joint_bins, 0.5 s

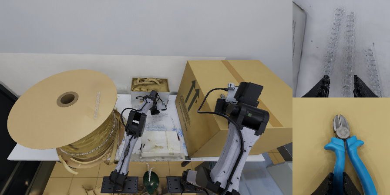R joints -26 80 119 -82 2 -10, 275 -328 490, 64 -34 -69, -35 -93 13, 12. L joints -21 149 126 -49 18 60, 510 -58 72, 16 -39 -91, -98 -13 -11, 29. Camera -72 57 959, 64 -2 -76, 0 -100 2

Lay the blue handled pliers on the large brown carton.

128 127 127 129 127 128 0 128 129 129 127 129 129 77
